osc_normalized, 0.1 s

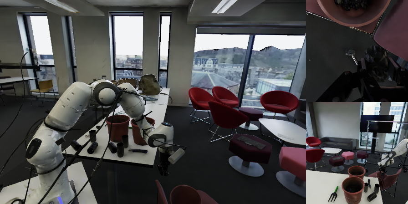R 586 -119 17, -1 -1 -100, -96 -29 1, 38. Camera 38 -740 735, 56 78 -28, 82 -57 3

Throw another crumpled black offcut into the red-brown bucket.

[0.035, -0.076, -0.038, 0.001, 0.000, -0.010, 0.99]
